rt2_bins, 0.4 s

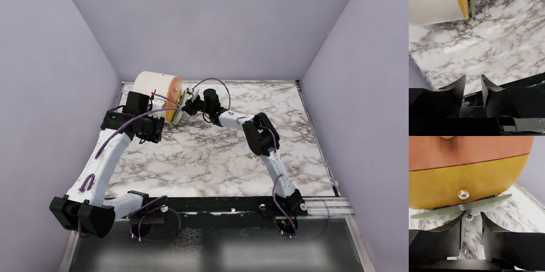R 507 137 95, 48 86 -19, 87 -49 2, 35. L 255 241 208, 48 -17 -86, -34 -94 0, 38. Camera -113 44 852, 49 -1 -87, -1 -100 0

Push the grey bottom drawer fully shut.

0 130 135 128 129 128 128 156 128 128 128 128 128 128 146
